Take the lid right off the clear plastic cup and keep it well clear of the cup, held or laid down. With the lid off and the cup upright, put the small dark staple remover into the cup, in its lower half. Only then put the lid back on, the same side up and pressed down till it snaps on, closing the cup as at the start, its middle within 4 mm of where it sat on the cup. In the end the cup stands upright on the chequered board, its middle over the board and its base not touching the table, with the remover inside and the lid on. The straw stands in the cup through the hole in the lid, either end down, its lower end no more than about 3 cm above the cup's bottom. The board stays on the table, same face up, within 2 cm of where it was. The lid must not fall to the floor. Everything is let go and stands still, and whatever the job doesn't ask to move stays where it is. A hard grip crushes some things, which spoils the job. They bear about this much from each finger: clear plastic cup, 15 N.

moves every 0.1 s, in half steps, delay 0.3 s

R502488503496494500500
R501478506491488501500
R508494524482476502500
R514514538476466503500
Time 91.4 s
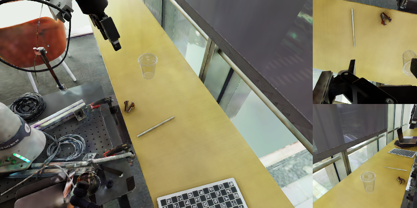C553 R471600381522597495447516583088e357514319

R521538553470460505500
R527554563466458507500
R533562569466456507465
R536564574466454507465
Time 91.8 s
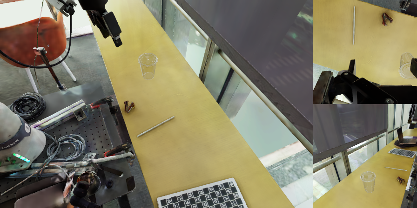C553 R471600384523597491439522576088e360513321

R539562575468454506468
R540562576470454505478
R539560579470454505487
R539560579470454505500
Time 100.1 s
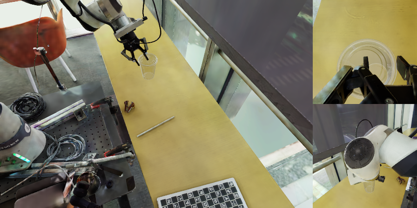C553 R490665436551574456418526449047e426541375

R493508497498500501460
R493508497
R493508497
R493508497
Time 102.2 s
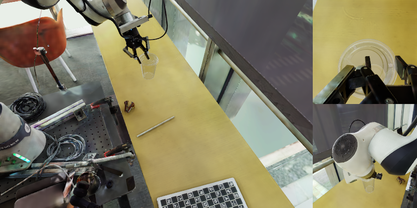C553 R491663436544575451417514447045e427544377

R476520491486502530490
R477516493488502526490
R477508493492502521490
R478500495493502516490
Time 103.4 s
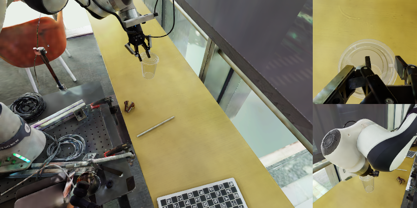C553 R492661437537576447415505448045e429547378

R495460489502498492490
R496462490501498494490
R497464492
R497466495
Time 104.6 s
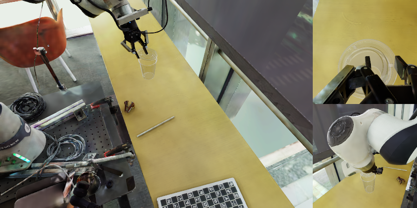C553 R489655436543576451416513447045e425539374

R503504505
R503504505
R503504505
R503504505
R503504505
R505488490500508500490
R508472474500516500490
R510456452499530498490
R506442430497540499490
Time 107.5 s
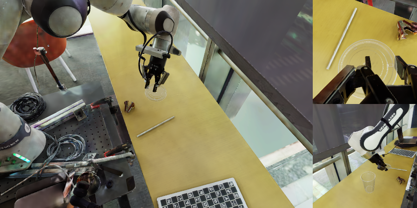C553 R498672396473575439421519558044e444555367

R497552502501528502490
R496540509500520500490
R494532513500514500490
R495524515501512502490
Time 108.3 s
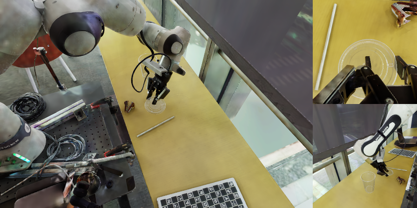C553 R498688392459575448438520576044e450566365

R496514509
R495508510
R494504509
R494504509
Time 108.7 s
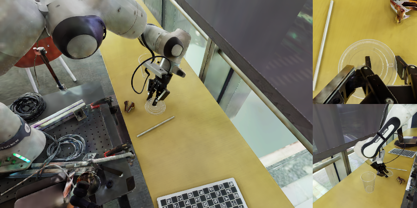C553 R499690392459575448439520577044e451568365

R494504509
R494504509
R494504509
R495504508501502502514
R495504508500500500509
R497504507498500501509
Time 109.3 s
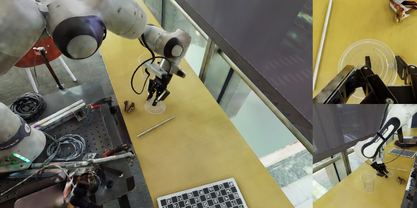C553 R499690392458575449440519578044e451568365

R496504505
R497504502
R497504499
R499504498
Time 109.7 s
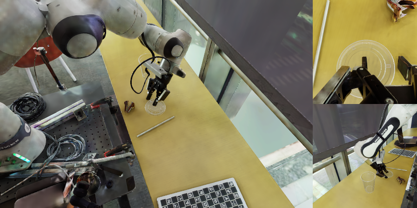C553 R498690393458575450441519579054e450568366

R499504498
R499504498
R499504498
R499504498
R499504498
R499504498
R499504498
R499504498
R499504498
R499504498
R499504498
R499504498
R499504498
R499504498
R499504498
R499504498
R499504498
R499494498
R499486498
R499476498501504502500
R499464498501508502500
R500454496503518501500
R500446493503528501500
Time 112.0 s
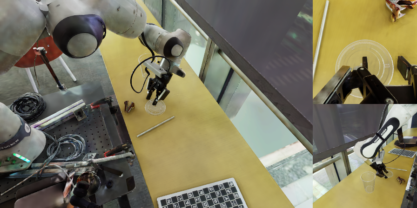C553 R498690393457575450441519579053e450568367

R500434488504540502500
R499424487504548502500
R494422483504552502500
R487422482505554504500
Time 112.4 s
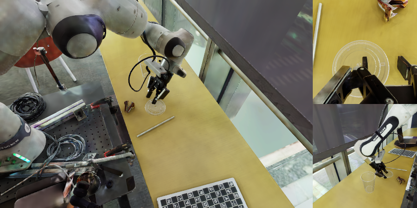C553 R498689395453576456449517584053e451568365

R475432478505554504500
R464440475505554504500
R456450475504554502489
R451456474506556501489
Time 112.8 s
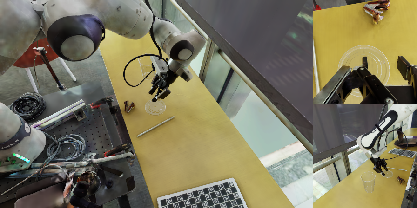C553 R499683395443578473473513595053e452564360

R448460473506556501492
R445460473506556501500
R443458472506554501500
R443458472504554500500
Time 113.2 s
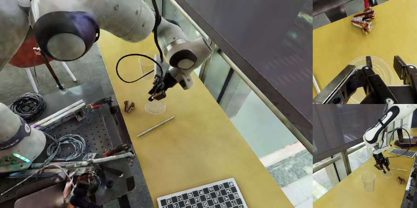C553 R497681394437577493501509600042e452558352

R442456475504554500500
R440456476504554500500
R439456474506554501500
R438458475506554501500
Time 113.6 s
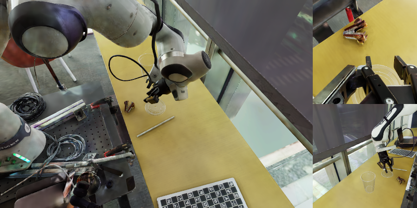C553 R493680392437576515529505596043e450550345

R438460475506554501500
R439460477503554501500
R439460477503554501500
R440458479503552501500
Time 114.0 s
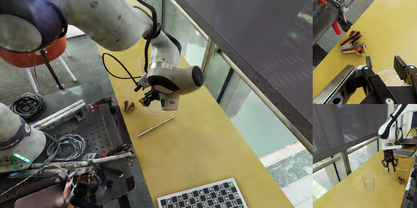C553 R489678390444574536555502583043e446542339

R440458479504552500500
R439460477504552500500
R440462476506550499500
R439462474505548497500
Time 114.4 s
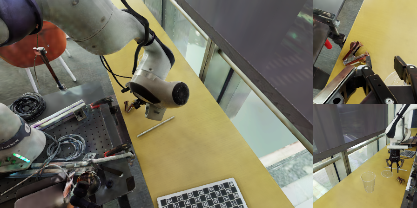C553 R485677389456572553577501563043e441535335

R440464476505548497500
R440464476507548496500
R443466476507546496500
R445468475504546495500
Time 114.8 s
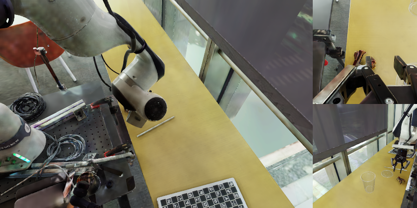C553 R481676387473570566593501537043e435529332

R450480477504546495500
R452488480504546495500
R459504483504544495500
R466512486504540495500
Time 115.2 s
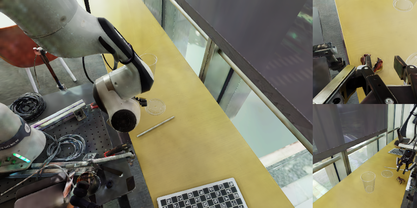C553 R476675385493567574600501509043e430525330

R472512489504532495500
R479514492504522495500
R483514496504516495500
R488512500504512495500
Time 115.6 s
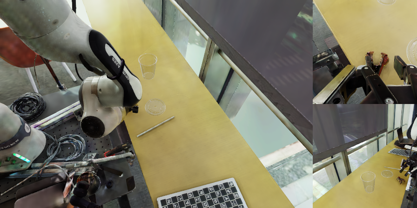C553 R473677383513565575598501482043e429524330

R489508502504510495500
R490506504504508495500
R491504505506508494500
R493502507506506494500
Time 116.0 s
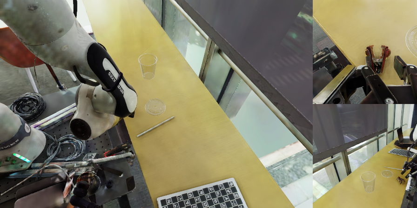C553 R472681381521565573596502471043e431526330

R494496509505502492500
R495490508505498492500
R497486507505496492500
R498482508506496491500
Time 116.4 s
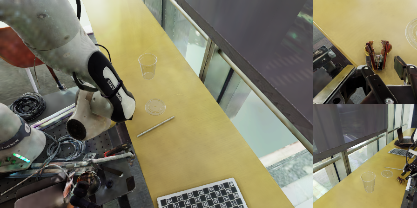C553 R471684381525566571593502465043e433527329

R498482508506496491500
R498482508505496492500
R496486505503496493500
R492488503
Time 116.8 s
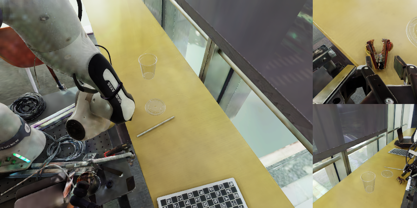C553 R471685381526565571593502464043e434528329

R492490503
R493492500
R496492500
R499492498
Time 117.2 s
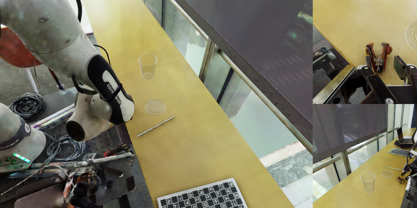C553 R471684382527563573594500465043e434528328

R500492500
R500494500
hold
hold
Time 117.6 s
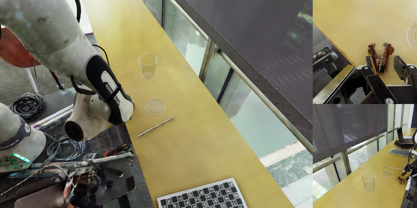C553 R471683382527563573594500466043e433528328

hold
hold
hold
R500512500
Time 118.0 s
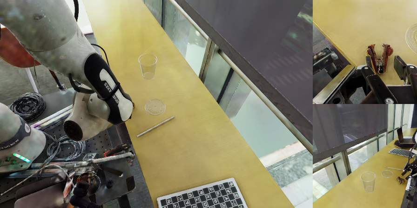C553 R471682382527563573594499466043e433527328

R500522500501502502500
R501532497
R501542497501504502500
R503546498
R508546497
R512544497
R512542497
R514534496
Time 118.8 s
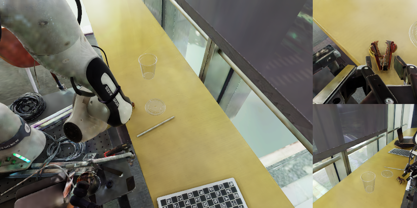C553 R469685382526563573594501465043e435528328

R512530497
R513524499
R513522499
R512520497
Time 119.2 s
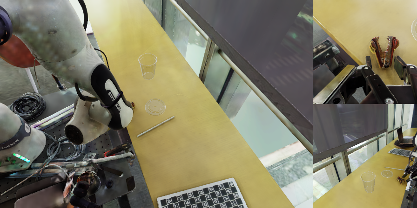C553 R469687382526563573594502465043e437531327

R512520497
R508520497499502498460
R504516500500500500460
R501510502500500500461
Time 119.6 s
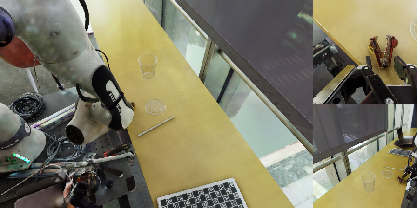C553 R470688382527563573594501465043e438532327

R501504502500500500471
R500500500498500501476
R499500498498500501476
R499500498498500501476
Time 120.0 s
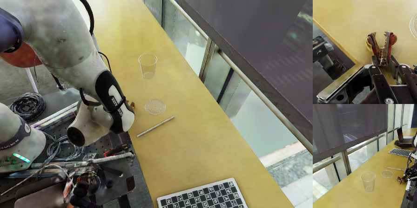C553 R471690382528562573593500464024e440534327

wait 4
R498486497496492498490
R498470497493486493490
R498450501489474486490
R499430506486464481490
R503416517484456477490
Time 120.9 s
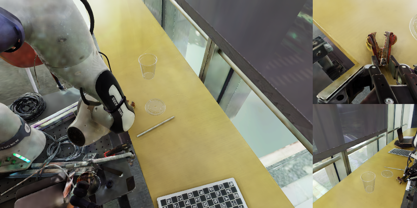C553 R471690382528563573594500465024e440533328

R503412528483452476490
R503414536481450474490
R501420539481450474490
R503424538481452474490
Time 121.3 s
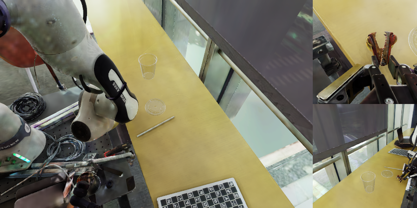C553 R473685383522565572597489480024e435529330

R504428537483452476490
R509432537483452476490
R510432536483452476490
R513434537480454475490
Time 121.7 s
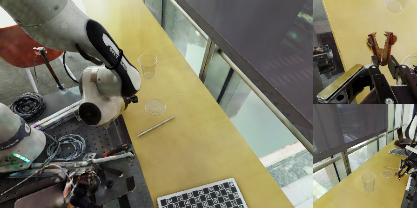C553 R474675389514569571597475506024e425522334

R511434538480454475490
R511436538480454475490
R511436538480454475490
R512438535480454475490
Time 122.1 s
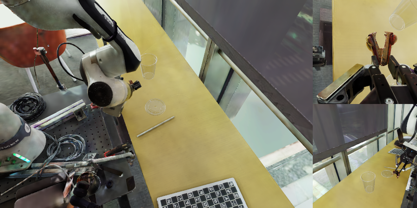C553 R477667395507574567588464532024e419519337

R512440535480456475490
R513444537480456475490
R514446538480456475490
R515450540480456475490
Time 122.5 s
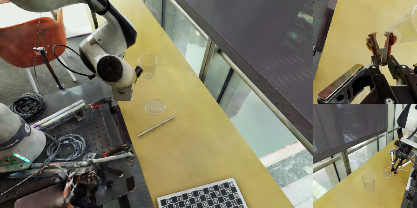C553 R479659402501579561571457555024e413516339

R515452540480456475490
R515456540480456475490
R518458541480456475490
R519462542480456475490
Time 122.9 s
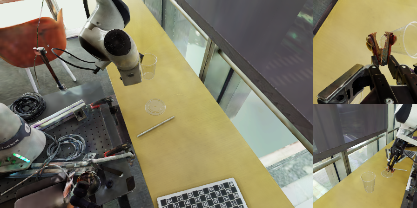C553 R482653408499585553550454574024e409515340

R520466544481456474490
R521470546480456472490
R522476547480456472490
R524484551480456475490
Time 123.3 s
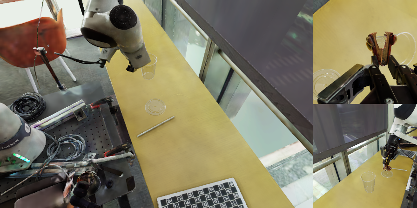C553 R484647415499589545524457587024e408515342

R528490553480456475490
R534498554480456475490
R537504557480456475490
R539506558481456474490
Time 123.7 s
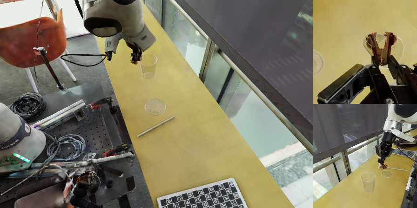C553 R487643423502593537497463593024e408515343

R540508560481458474490
R541508559481458474490
R541508559481458474490
R539516551481458474490
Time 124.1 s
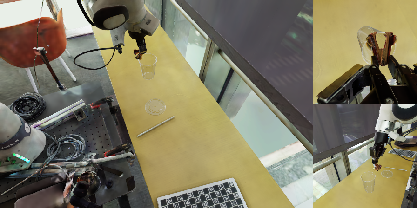C553 R490642432507595529470474592024e412518347

R535524542484464477490
R530526529487472482490
R524528516489480486490
R520526506491484489490
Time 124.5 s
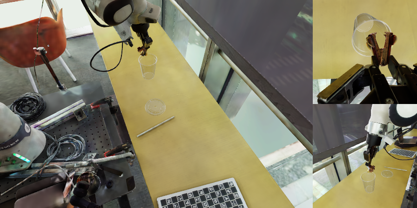C553 R494643441513596523447487584024e417521352

R519524500494488490490
R518520498495490491490
R515518498495490491490
R515518498495490491490
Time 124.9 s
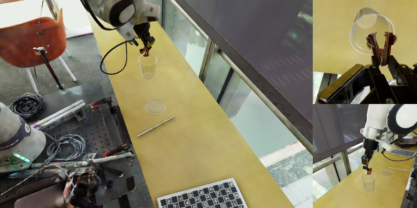C553 R495647444517596520438494578024e420524355

R513518499495490491490
R512512497496492493490
R512506497497494495490
R514502496497496495490
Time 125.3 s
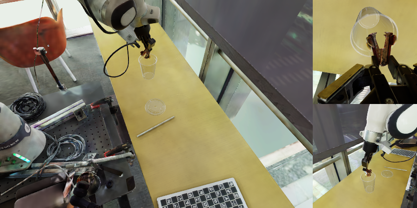C553 R496651445518596520435497576024e421525357

R513498494497496495490
R513498494497496495490
R511498495497496495490
R509500495
